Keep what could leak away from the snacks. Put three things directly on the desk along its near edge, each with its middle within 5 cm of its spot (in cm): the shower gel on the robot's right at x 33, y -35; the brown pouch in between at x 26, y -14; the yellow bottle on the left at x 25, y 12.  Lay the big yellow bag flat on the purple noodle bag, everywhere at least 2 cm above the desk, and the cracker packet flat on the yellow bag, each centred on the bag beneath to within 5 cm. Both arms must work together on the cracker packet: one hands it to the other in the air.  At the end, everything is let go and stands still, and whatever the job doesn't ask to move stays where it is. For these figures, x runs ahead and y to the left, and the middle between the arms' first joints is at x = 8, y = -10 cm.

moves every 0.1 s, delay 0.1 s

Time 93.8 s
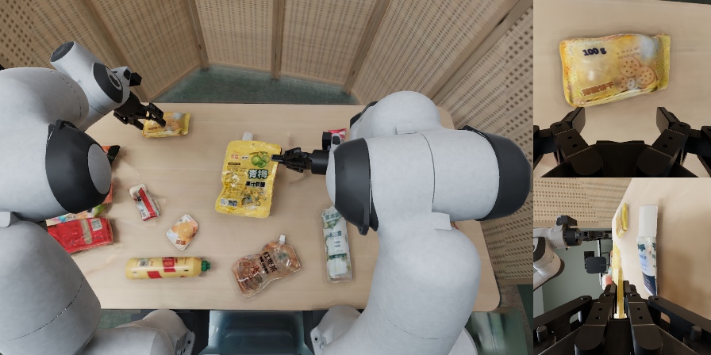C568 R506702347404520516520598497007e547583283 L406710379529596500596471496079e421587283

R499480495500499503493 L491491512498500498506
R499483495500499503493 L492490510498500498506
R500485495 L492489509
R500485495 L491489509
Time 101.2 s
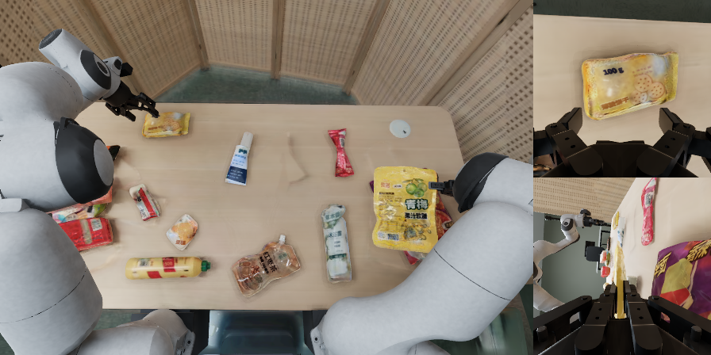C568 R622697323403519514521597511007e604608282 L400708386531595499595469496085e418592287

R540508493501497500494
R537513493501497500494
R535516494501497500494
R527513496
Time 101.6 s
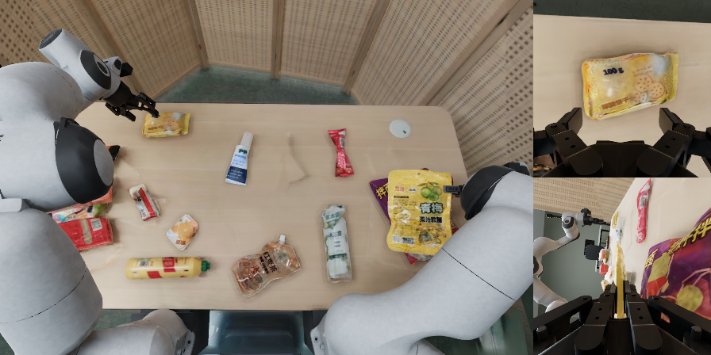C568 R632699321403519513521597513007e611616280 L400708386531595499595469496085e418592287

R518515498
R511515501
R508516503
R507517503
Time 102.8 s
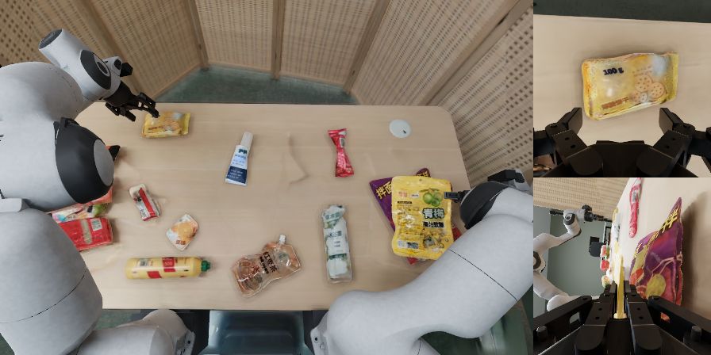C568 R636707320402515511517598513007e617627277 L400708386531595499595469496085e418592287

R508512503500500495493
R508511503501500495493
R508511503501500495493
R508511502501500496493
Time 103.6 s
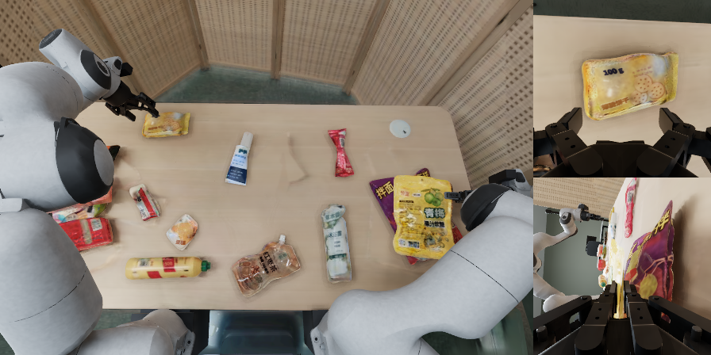C568 R638709320402518511519597514007e618629276 L400708386531595499595469496085e418593287

R501505500
R500504500
R500504500
R500504500
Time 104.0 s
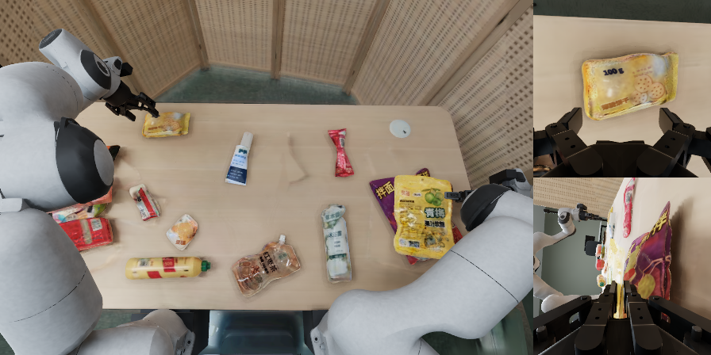C568 R638709320402519511520597514007e618629276 L400708386531595499595469496085e418593287

R500504500
R500504500
R499504500
R499504500
R499504500
R499504500
R499503500
R499503500500500500538
R499503500500500500538
R499503500500500500537
R495495498500500503528
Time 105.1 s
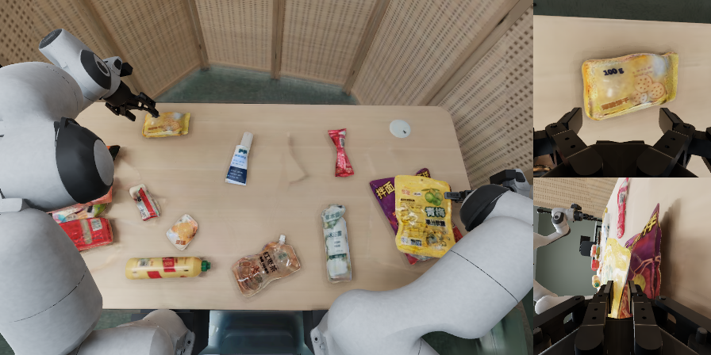C568 R639712321403522511523596513022e618629276 L400708386531595499595469496085e418593287

R495490498500500504520
R496491498500500503511
R498493499
R499495499
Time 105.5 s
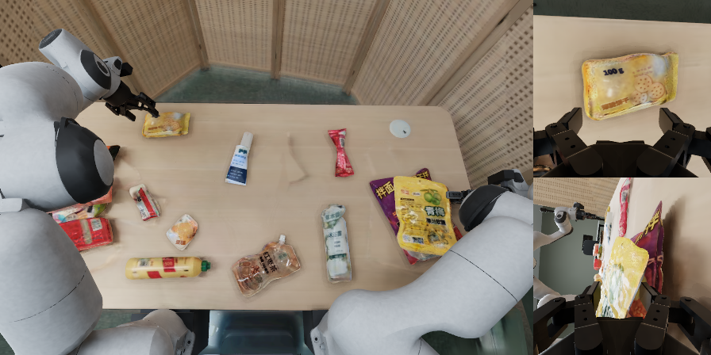C568 R638712320403520510521597514046e618630276 L400708386531595499595469496085e418593287

R498495499
R498495499
R498495499
R498496499
R498497500
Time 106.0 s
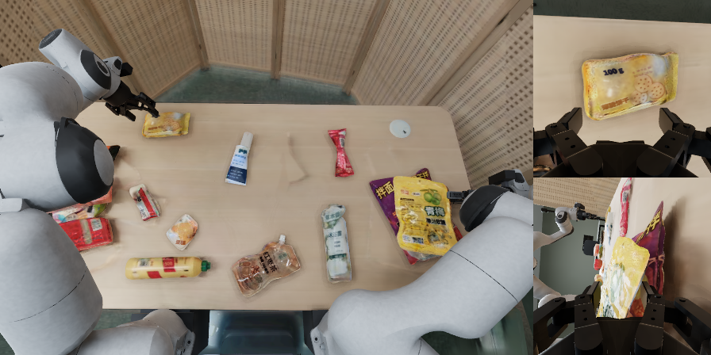C568 R638711320402519511521597514046e618630276 L400708386531595499595469496085e418593287

R498497500
R510498499
R522498498
R535492498
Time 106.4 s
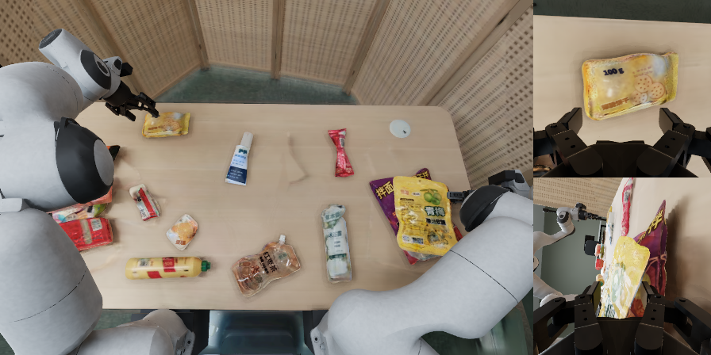C568 R639710320402519511520597514046e620631274 L400708386531595499595469496085e418593287

R546488498
R541491499
R528474500
R514457501
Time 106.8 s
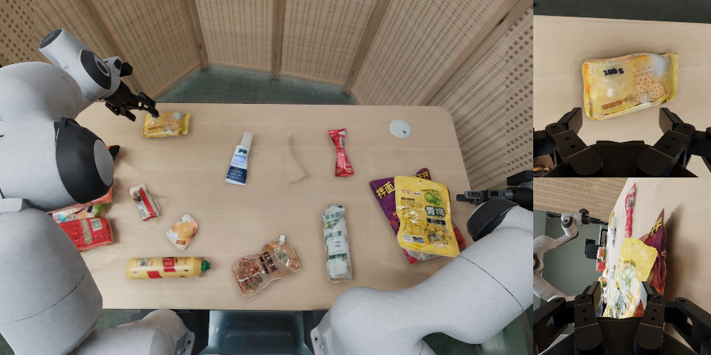C568 R650704318403518514520597513046e623633270 L400708386531595499595469496085e418593287

R491446509500497497500
R475439516499498494500
R460453518498499492500
R449469517497499491500e454415522
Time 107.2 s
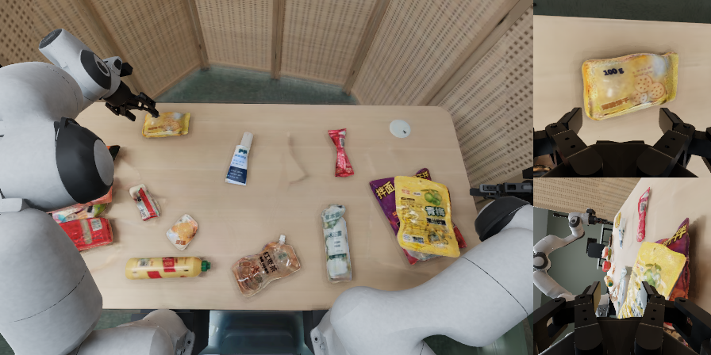C568 R648688321403520511521597514046e620624271 L400708386531595499595469496085e418593287

R444487515498500490500e453422517
R453497508499501493500
R453500506500501494500
R454502506500502493500
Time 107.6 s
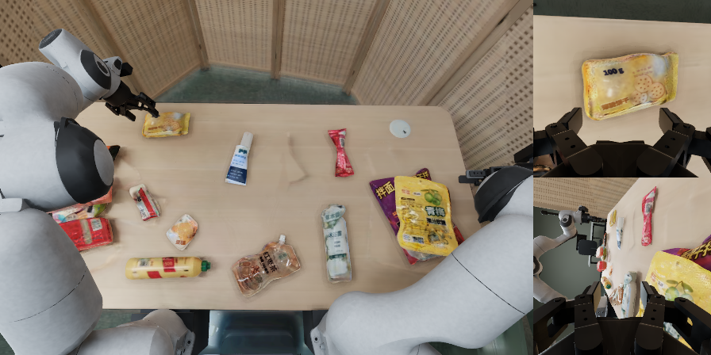C568 R634684326404527510528595511046e609607276 L400708386531595499595469496085e418593287

R452502508500501491500
R460500507500501492500
R459498507500500491500
R458498508500500490500
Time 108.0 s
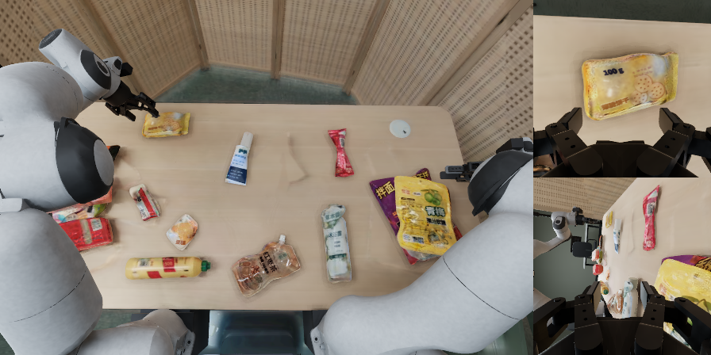C568 R623685329405530511531594510046e602598277 L400708386531595499595469496085e418593287

R456499508499500489500
R464499506499500490500
R462498507499500490500
R462498508498501490500
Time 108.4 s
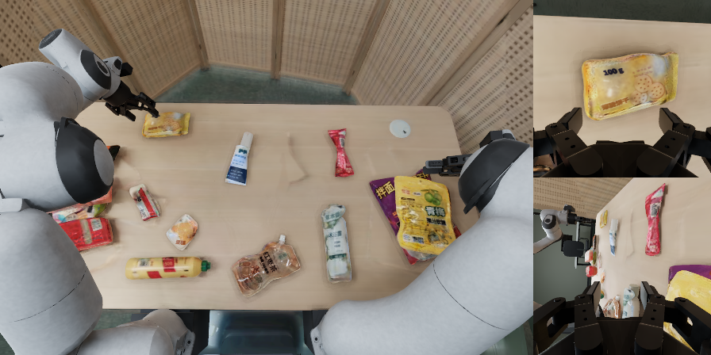C568 R610684333408537510538592511046e591588277 L400708386531595499595469496085e418593287

R459499509498501490500
R466498508498501491500
R464498509498502491500e475473481
R463497511498502490500e475473479
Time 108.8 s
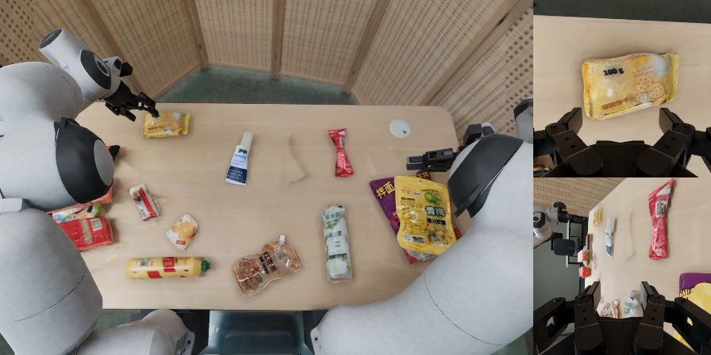C568 R599684336410542509543590510046e584582275 L400708386531595499595469496085e418593287

R460497513499502490500
R466496511499502491500
R464496512499502491500
R463496514499502491500
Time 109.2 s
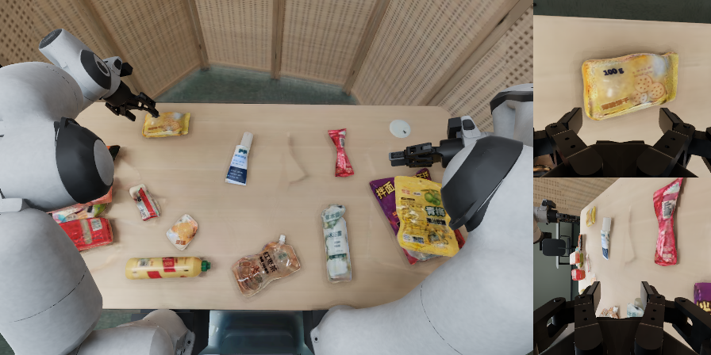C568 R588684338413548508549587508046e578576270 L400708386531595499595469496085e418593287

R459496516499502491500
R466496515500502492500
R465496515500502492500
R464497516500503491500
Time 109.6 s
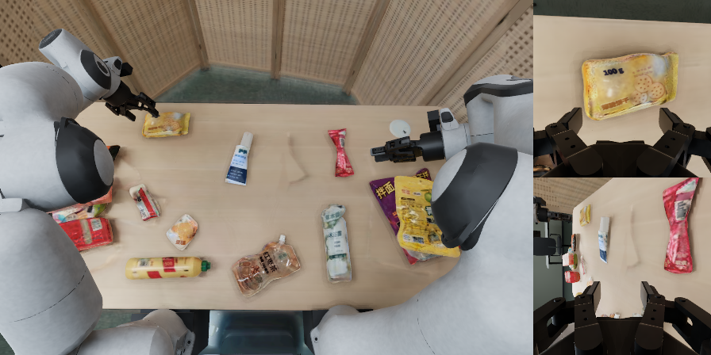C568 R576684342416554507554584507046e572571267 L400708386531595499595469496085e418593287

R461497518500503491500
R467497515500503492500
R465497516500503492500
R465497517500503491500
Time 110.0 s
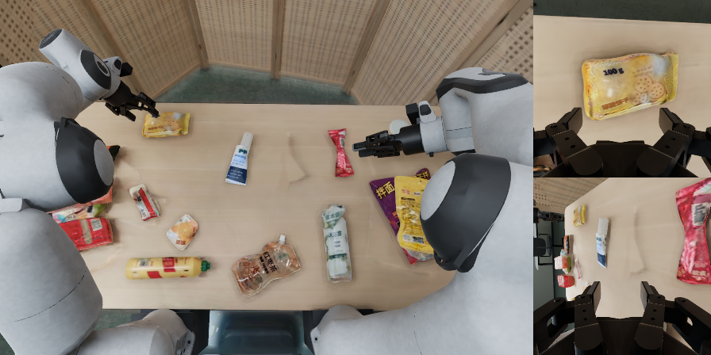C568 R564684345420559507560580506046e567569263 L400708386531595499595469496085e418593287

R461497518500503491500
R468497516500502492500
R466497516500502492495
R465498518500503492495
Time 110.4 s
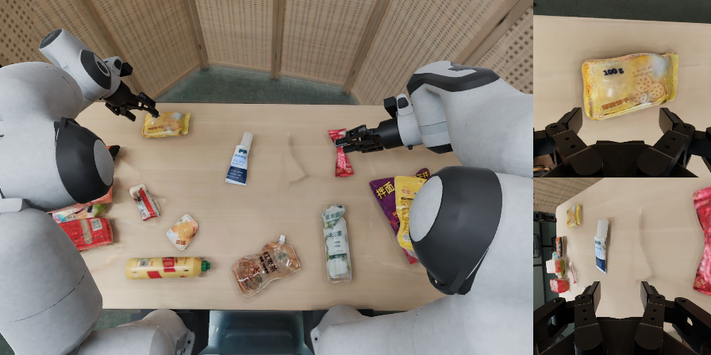C568 R552684349424565506565576505044e562567261 L400708386531595499595469496085e418593287

R461499520501503492500
R467498517501503493500
R466499517501502492500
R465499518501503492500
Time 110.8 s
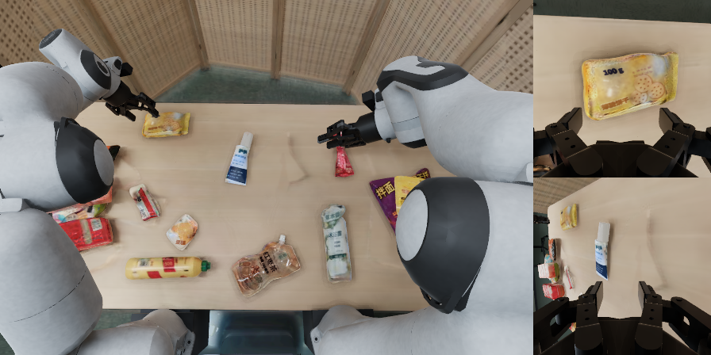C568 R541685352428569506569572504041e559566260 L400708386531595499595469496085e418593287

R461499520501503492500
R467499518501502493500
R465499518500502493493
R464500521500502493493
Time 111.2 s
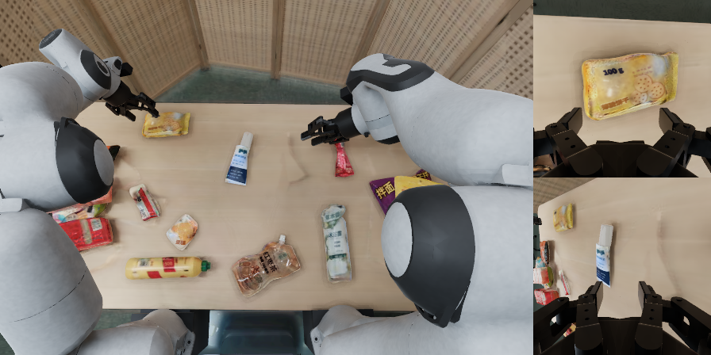C568 R529686355433574505574567503038e555566260 L400708386531595499595469496085e418593287

R461500524501503492495
R468500523501502493500
R466502525501502492500
R464505526500501492500
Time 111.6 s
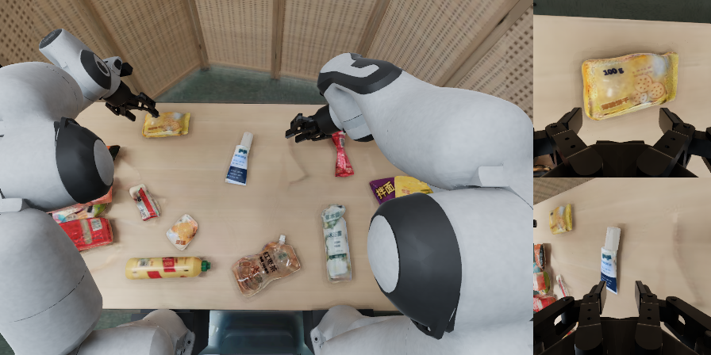C568 R519686357437577505577563501034e551566260 L400708386531595499595469496085e418593287

R461508529500501491500
R467508527500501492500
R465510528500501492491
R463510529500501491491
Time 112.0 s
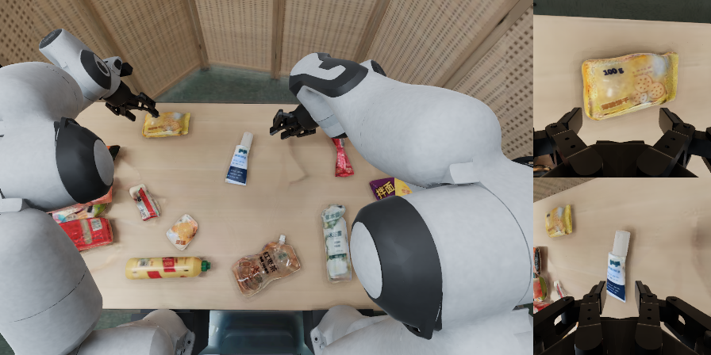C568 R506687360442581505581558500031e547567262 L400708386531595499595469496085e418593287

R459510531500501491494
R465508529501501492500
R462509529501501492495
R461509530501501492495
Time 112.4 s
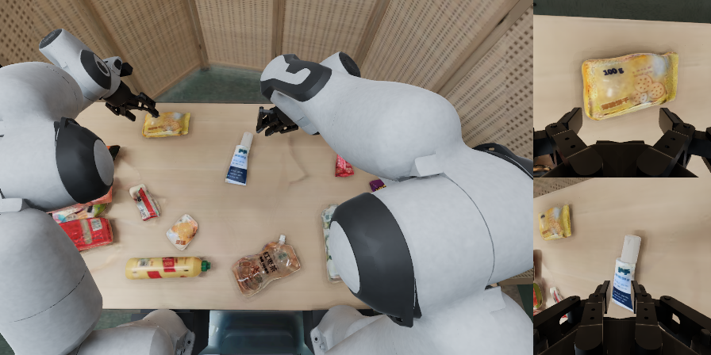C568 R497689363447585503585553499024e543570265 L400708386531595499595469496085e418593287

R457510532501501492500
R463508530501501493500
R460509530501501493495
R459510531501501492495
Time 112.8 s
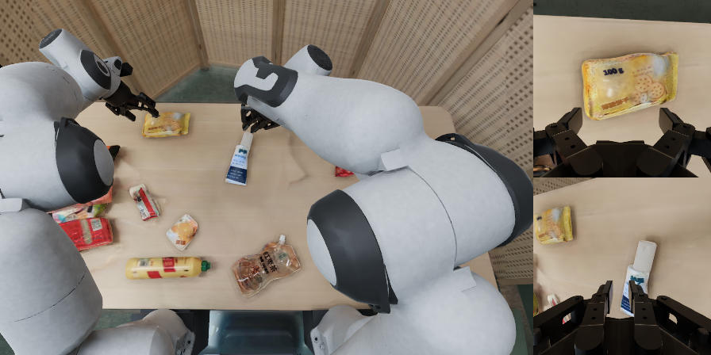C568 R486691367452588502588548499019e537573268 L400708386531595499595469496085e418593287

R455510532501501492500e477526525
R461509530502501493500e480524522
R459509531502501493495
R457510532502501493495
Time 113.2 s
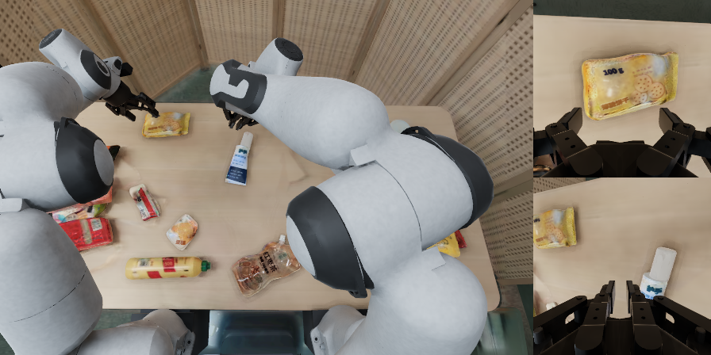C568 R475693370458591501591542498014e532577272 L400708386531595499595469496085e418593287

R453510533502501493500
R459508529501501494500
R458509528501501493496
R457509529500500493500
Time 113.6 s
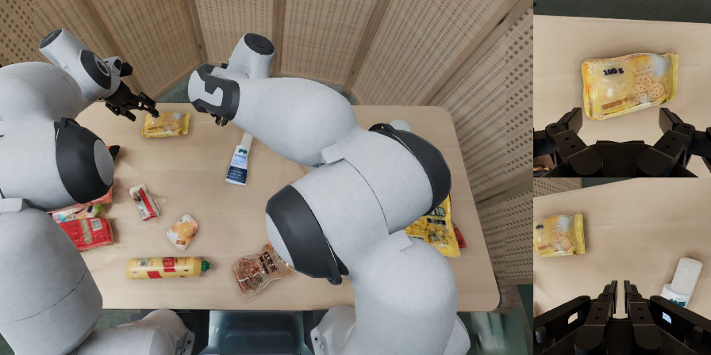C568 R464695374463593501593537497009e526583276 L400708386531595499595469496085e418593287

R454509531500500492500
R460508528500500493500
R460512528501501493495
R463515527501501493495
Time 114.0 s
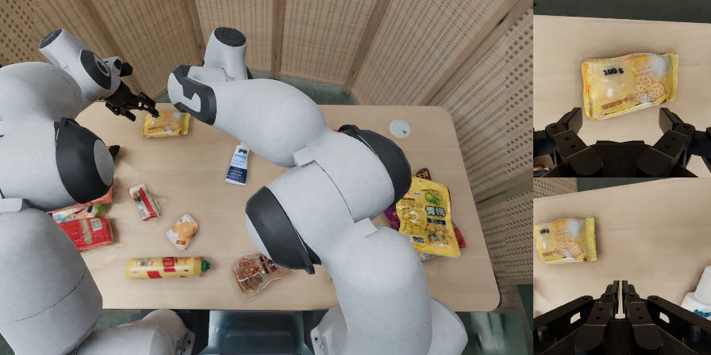C568 R453696378469595500595531497004e520591280 L400708386531595499595469496085e418593287

R465515527501500494500
R468515525501500494500
R472513524502500495500
R480509521502500496500
